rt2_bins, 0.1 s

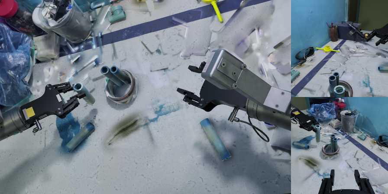R 320 -176 159, 54 76 -37, 82 -58 -1, 43. L 368 103 127, 39 -86 -35, -91 -41 -1, 23. Camera 126 -244 685, 31 28 -91, -10 -94 -33

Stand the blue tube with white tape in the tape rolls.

0 128 128 128 128 128 128 97 128 127 131 120 124 139 255
